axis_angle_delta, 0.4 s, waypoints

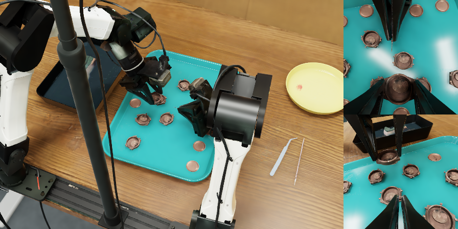R 322 -62 50, 17 91 -39, 96 -24 -12, 2. L 323 17 75, -9 -56 -82, -99 15 1, 37. Camera -343 -303 999, 55 22 -81, 38 -93 0

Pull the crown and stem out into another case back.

right position: 6.1 -4.7 0.0; rotation: -0.85 -0.08 -0.52 16.3; gripper: 0.0
left position: -6.0 -4.2 -1.8; rotation: 0.33 0.94 -0.05 0.4; gripper: 2.5
